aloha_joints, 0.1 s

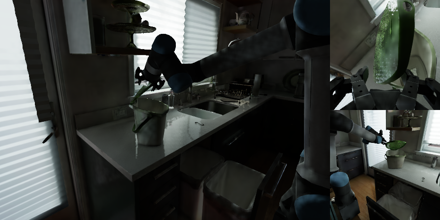R joints -167 -78 102 -163 -113 53, 655 193 348, 76 -22 -61, -56 -71 -44, 59. Camera -34 624 479, 75 -59 -30, -62 -79 3
[-2.909, -1.362, 1.783, -2.840, -1.977, 0.917, 0.69]

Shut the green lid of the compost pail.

[-2.927, -1.375, 1.844, -2.923, -1.946, 0.926, 0.69]
